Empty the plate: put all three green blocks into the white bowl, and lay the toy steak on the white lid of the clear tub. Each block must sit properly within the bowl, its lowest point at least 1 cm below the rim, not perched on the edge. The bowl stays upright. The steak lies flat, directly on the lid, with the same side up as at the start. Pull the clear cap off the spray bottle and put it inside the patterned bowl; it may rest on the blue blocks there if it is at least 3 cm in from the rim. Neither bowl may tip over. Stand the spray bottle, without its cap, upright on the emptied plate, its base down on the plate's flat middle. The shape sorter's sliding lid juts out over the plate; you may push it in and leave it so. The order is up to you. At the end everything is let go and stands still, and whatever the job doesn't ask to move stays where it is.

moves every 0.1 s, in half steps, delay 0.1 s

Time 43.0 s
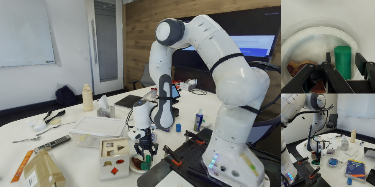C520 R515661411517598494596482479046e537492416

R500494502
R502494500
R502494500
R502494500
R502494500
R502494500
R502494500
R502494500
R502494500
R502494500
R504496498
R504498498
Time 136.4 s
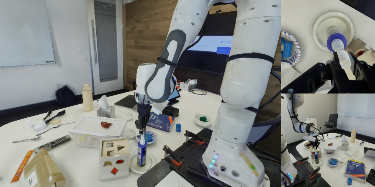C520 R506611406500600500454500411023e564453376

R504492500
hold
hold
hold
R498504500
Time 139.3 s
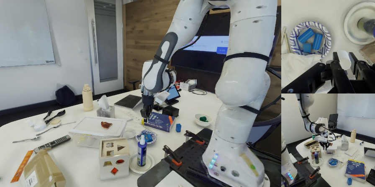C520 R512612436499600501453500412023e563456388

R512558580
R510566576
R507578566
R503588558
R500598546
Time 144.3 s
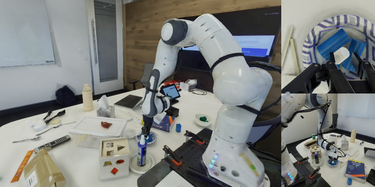C520 R515654457500600501454501411035e546489420

R502412496
R506402492
R507398488494500496500
R507398486494500496500
R507398486494500498500
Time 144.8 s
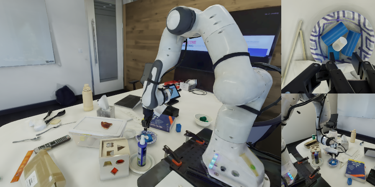C520 R514638458499600503454502411035e551477413

R507408486494500498500
R509416488494500498500
R509442488494500498500
R507466490494500498500
R505484490494498498500
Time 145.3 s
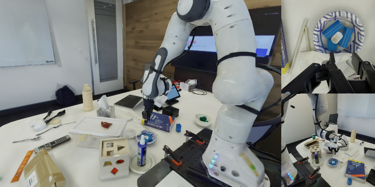C520 R515626458499600503454502411035e556468406

R503496490494498498500
R502498492494498498500
R502498494494498498500
R500496498
R500496502
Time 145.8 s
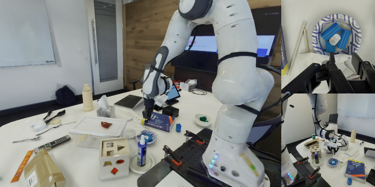C520 R516625456500600501454501411035e558467405

R498496504
R496498504
R494500502
R496502502
hold
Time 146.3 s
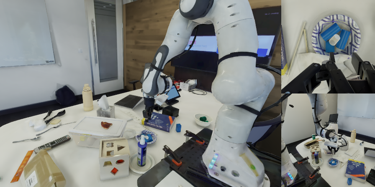C520 R516624457500600500455500411035e558467405

hold
hold
hold
hold
hold
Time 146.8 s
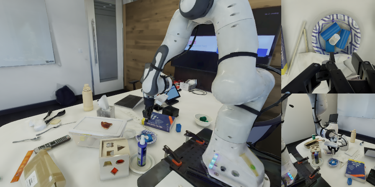C520 R515624457500600500454500411035e558467405

hold
hold
hold
hold
hold
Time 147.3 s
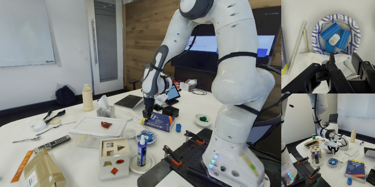C520 R516624457500600500454500411035e558467405

hold
hold
hold
hold
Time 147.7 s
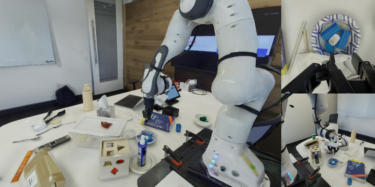C520 R515625457500600500454500411035e558467406

hold
hold
hold
hold
hold
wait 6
done
